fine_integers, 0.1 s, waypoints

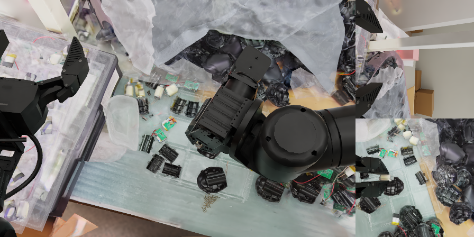R 345 -13 51, 8 12 -99, -56 -81 -14, 15. L 480 242 257, 95 -13 -29, -14 -99 -1, 108. Camera 175 44 750, 30 -1 -95, -4 -100 0
34484,-1257,5078,-28673,8940,-612,1507,48033,24197,25659,24645,-1864,18212,10780

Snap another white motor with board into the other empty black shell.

33888,-2352,5184,-29066,8416,-603,0,48033,24196,25659,24644,-1864,18212,10780
